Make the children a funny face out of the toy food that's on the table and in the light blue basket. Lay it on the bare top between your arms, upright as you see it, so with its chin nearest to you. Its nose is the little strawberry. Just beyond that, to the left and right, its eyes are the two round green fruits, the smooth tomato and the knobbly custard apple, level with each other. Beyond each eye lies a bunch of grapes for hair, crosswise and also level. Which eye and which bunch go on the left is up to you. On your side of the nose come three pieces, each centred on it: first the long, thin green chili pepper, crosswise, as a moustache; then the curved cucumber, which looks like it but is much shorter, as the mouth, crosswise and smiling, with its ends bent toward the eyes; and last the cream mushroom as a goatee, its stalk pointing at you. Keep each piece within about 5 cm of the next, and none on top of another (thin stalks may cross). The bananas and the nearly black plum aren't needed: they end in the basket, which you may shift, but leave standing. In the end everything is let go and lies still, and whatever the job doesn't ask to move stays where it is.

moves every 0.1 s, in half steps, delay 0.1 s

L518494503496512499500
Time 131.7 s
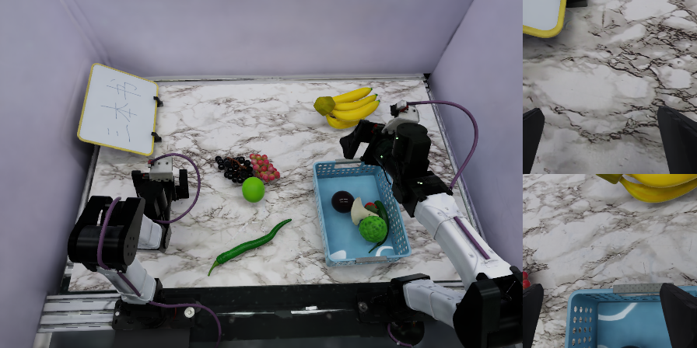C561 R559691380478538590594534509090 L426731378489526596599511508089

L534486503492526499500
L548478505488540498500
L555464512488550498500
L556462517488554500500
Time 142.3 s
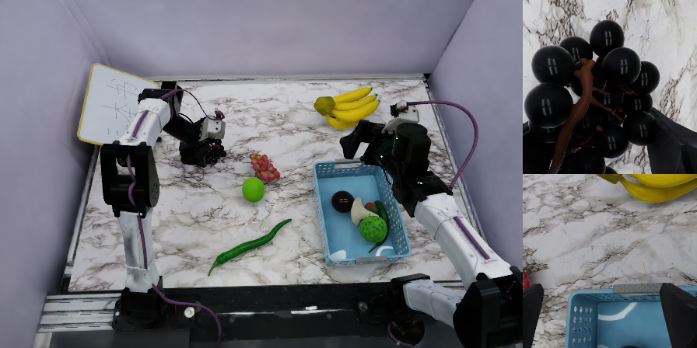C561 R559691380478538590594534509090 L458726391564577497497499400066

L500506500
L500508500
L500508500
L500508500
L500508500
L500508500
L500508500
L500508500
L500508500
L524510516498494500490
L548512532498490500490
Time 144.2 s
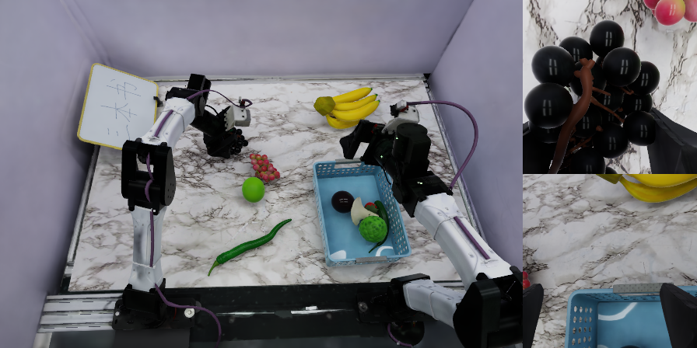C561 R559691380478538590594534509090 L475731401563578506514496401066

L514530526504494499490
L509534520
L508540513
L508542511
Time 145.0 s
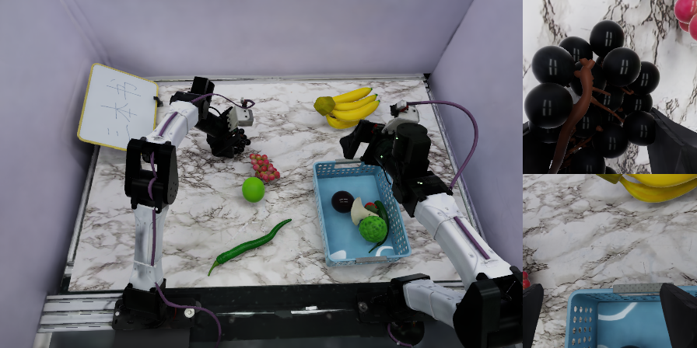C561 R559691380478538590594534509090 L476735404563577509517497402066

L507528505
L508526503
L506526503
L506526501
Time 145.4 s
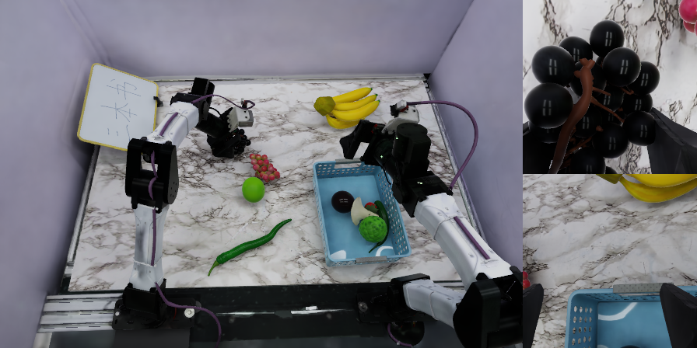C561 R559691380478538590594534509090 L476736404563577509517498402066

L506524501
L504516501
L502504502
hold
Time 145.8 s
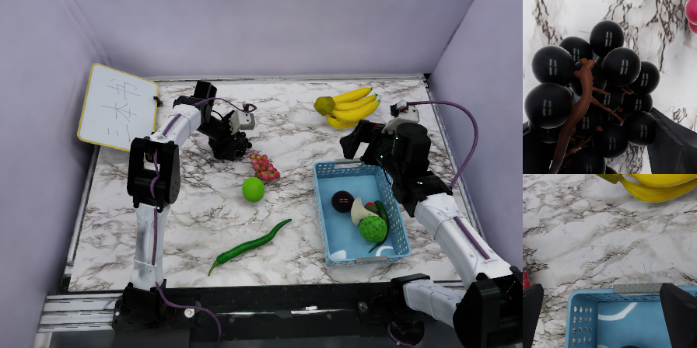C561 R559691380478538590594534509090 L477739404563577509517497401066

hold
hold
hold
hold
L500498500500500500525
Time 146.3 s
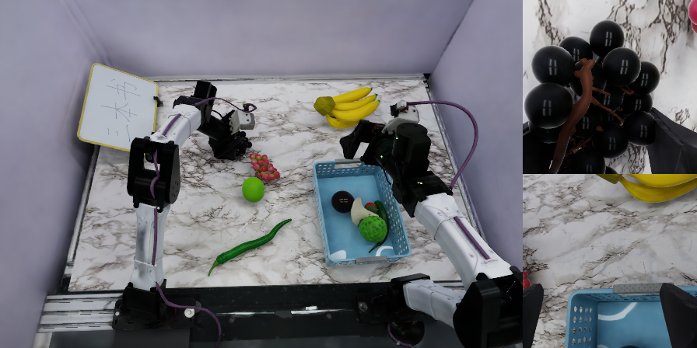C561 R559691380478538590594534509090 L477739405563577509517498401066

L500498500500500500525
L500500500500500500523
L500498498
L500498498
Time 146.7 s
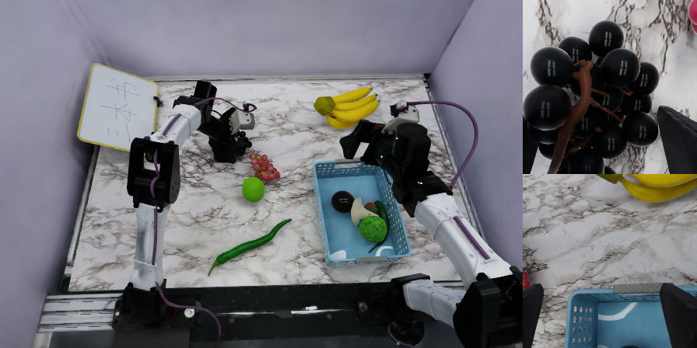C561 R559691380478538590594534509090 L477739405563577509517498401089

L500498500
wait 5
L500486500
L500472498
L500458500
L500446500
L501422504
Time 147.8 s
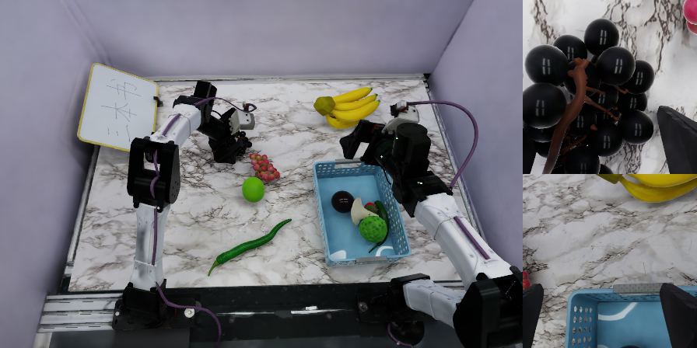C561 R559691380478538590594534509090 L476738404563578508517496401089

L500408502
L500378498502498502500
L501356494501494504500
L510366461498482514500
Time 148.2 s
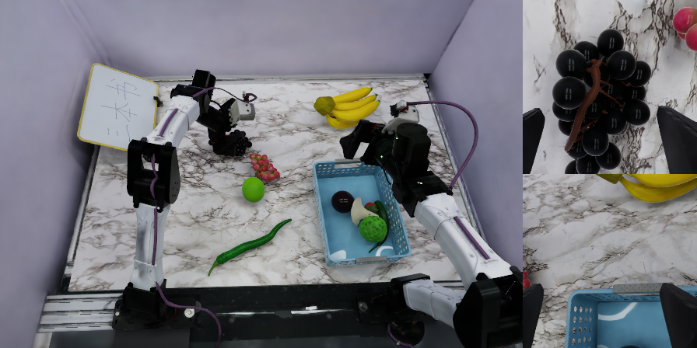C561 R559691380478538590594534509090 L477724407563577511517499402089

L520396424491470521500
L527450393484464526500
L530468395490464525500
L522478424499464520500
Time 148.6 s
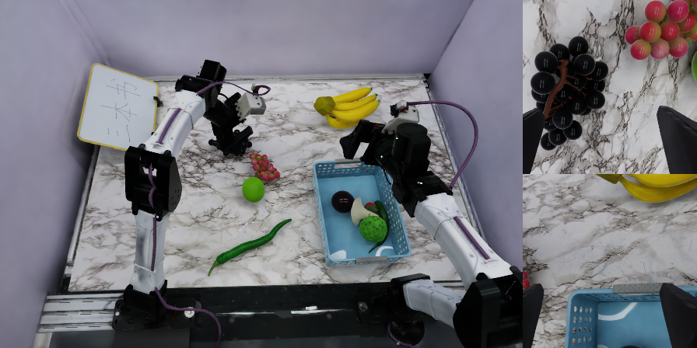C561 R559691380478538590594534509090 L481716395554584510526495404089

L517490444503462519500
L517496452505460517500
L519496454506462515500
L526492451506464515500
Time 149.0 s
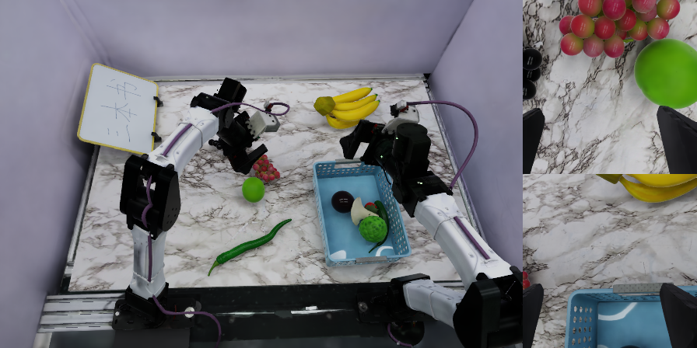C561 R559691380478538590594534509090 L485719381542590511540493409089

L527484458508466511500
L520484465508468511500
L512484472507470509500
L506480489509476505500
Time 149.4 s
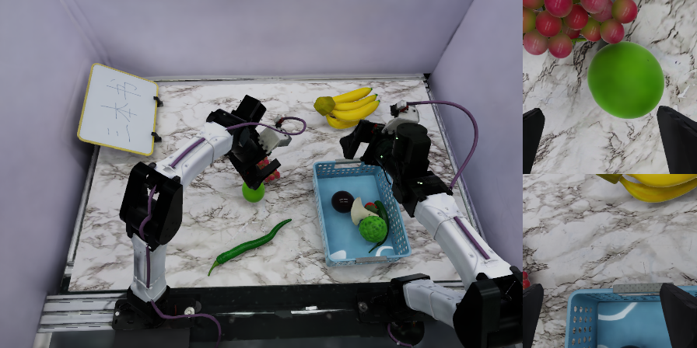C561 R559691380478538590594534509090 L490721371532594513551495414089

L503486496510480503500
L500488498510484502500
L502490498510488500500
L504488499510490500500
